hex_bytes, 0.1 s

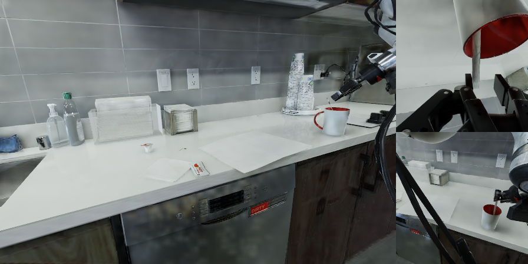R 599 114 846, -63 67 40, -68 -23 -69, 33. Camera 270, -1 28 96, 100 4 0

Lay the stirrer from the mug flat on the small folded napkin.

8017FF8298008008009D8
